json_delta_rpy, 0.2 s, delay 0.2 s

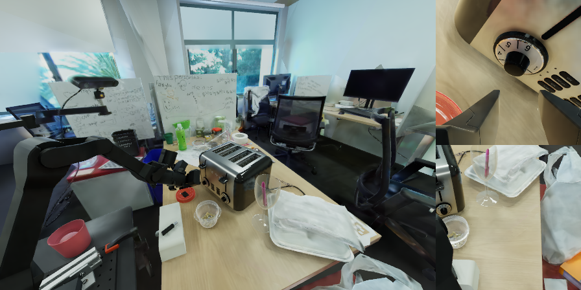R 464 230 74, 78 5 -62, 46 -72 52, 26. Camera 297 -275 523, 45 78 -44, 86 -51 -4

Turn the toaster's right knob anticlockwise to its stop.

{"arm": {"position": {"x": -5.8, "y": -4.3, "z": 8.6}, "rotation": {"roll": -6.0, "pitch": 0.6, "yaw": 5.4}, "grip": 0.21}}
